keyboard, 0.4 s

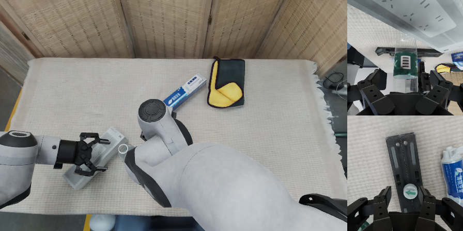R -60 792 217, 0 100 1, 98 1 -22, 47. L -247 737 160, 85 53 2, -3 0 100, 85. Camera 864, -1 92 39, 100 1 0

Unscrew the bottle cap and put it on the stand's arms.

R> r24 L> r1 s1
